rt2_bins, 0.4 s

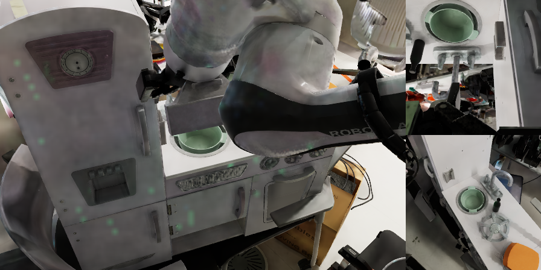R 649 135 370, 56 -20 -80, 32 95 -1, 88. Camera 213 417 737, 59 -45 -67, -60 -80 0

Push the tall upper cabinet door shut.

0 128 128 128 128 128 128 0
